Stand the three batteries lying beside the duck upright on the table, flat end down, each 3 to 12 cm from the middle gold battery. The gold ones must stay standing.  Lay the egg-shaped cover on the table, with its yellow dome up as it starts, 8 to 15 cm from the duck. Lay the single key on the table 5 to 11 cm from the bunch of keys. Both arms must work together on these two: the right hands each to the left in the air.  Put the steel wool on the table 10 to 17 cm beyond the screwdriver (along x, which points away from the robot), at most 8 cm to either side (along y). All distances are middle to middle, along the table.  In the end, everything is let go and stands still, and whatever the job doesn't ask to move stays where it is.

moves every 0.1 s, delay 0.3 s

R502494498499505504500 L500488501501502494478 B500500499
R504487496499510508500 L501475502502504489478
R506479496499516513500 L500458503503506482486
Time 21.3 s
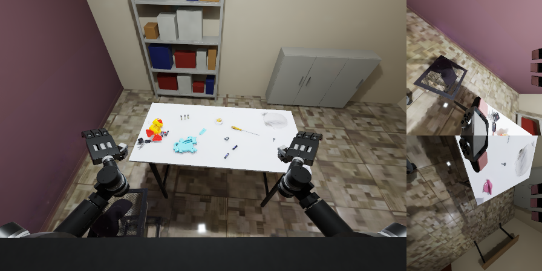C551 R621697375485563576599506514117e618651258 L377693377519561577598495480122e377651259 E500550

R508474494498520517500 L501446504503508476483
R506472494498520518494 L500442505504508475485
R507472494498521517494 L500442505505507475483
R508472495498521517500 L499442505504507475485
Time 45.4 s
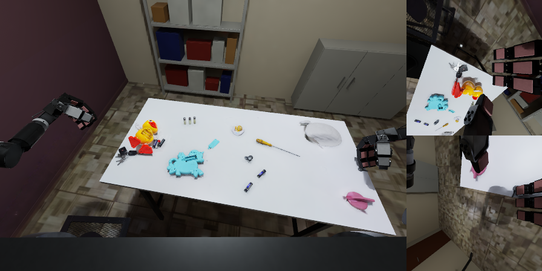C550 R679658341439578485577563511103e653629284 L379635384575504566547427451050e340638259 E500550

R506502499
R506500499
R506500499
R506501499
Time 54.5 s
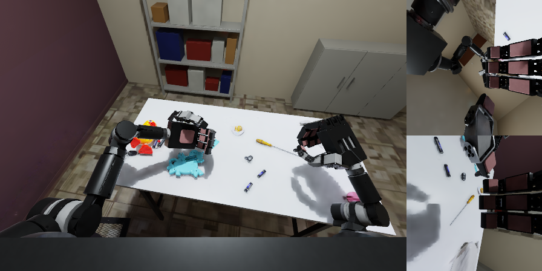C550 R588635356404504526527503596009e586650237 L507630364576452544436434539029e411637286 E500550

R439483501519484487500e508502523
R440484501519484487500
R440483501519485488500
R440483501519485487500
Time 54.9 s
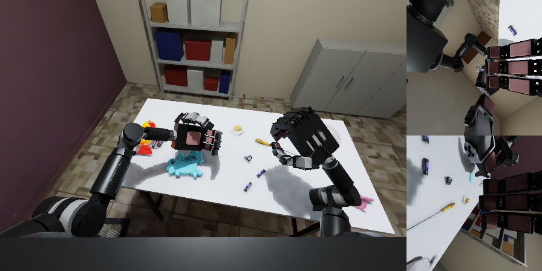C551 R560625353402519507501470595009e586647241 L512628360575450544434438542029e415633282 E500550

R439483501520485487500
R440483502520485487500 Le494502502
R443483501518486487500 Le493502502
R445483501518486488500
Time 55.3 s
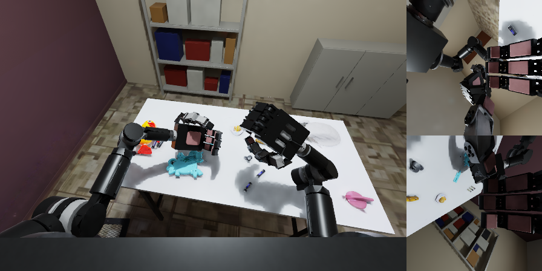C551 R533618353408539493471445579009e586645256 L512628360575450544434438542029e414633283 E500550

R461489501512490492500
R477492501507495495500
R489497500504497498500
R498499500e505500503
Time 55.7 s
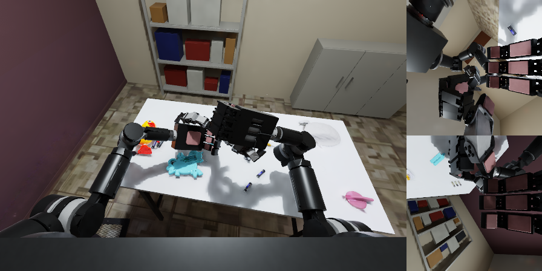C551 R509612354419558488446435553009e585639273 L511628360575450544434438542029e413633283 E500550

Re505502501
hold
hold
hold
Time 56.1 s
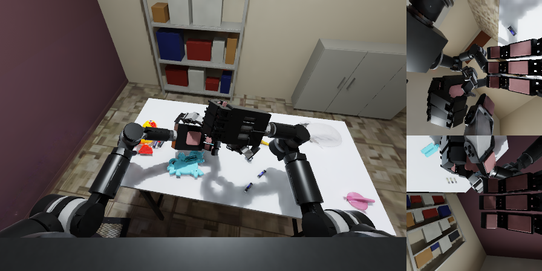C550 R505612357421560488442434548009e584639281 L512630363575450544434438542029e413636286 E500550

L498494500504499504500
L497487500508498509500
L501485497507499507500
L505486494504500504500
L507490494
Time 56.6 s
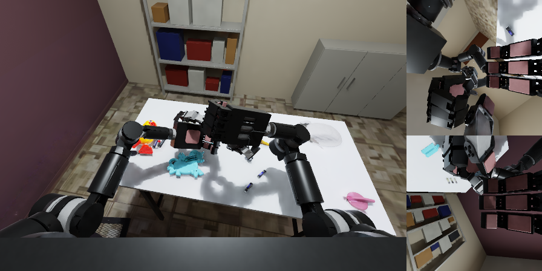C550 R505612357421560488442434548009e585639281 L511628364576452543436433538029e412636287 E500550

L507493494
L504497496
hold
hold
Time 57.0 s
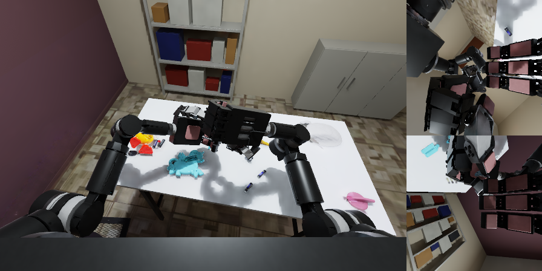C550 R505612357421560488442434548009e585639281 L513623362579454541440428534029e413635288 E500550

hold
L500500500500500500481
L500500500500500500481
hold
hold
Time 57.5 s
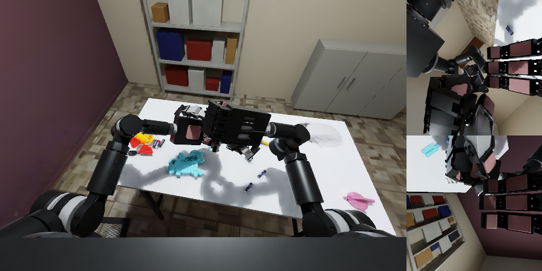C550 R505612357421560488442434548009e585639281 L514622361579454541440428534019e413635288 E500550

hold
hold
hold
hold
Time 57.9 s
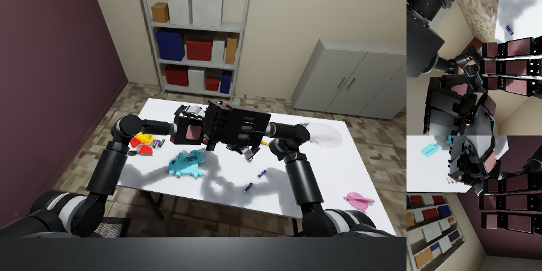C550 R505612357421560488442434548009e585639281 L514622361579454541440428534008e412635287 E500550

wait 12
R500500500500500500517 L488503499503495504500
R500500500500500500517 L476506498506491509500
R500499499 L464510497509487515500
R501498498 L455509497511484519500
R502494495 L453511495512484520500
R502490492 L453510496513483519500
R504483488e505505496 L454510496512483519500
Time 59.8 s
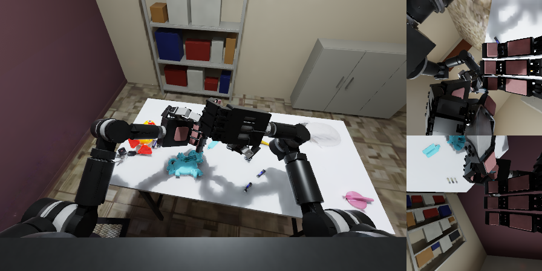C550 R505612357421561488442434548025e585639281 L501625360578463550450415517008e406640283 E500550

R505477483e506505496 L454512495510484519500
R503480493495506500500 L454512496508485519500
R500483505490511500500 L454513496506484520500
R496488517486515500507 L454514497504484520500
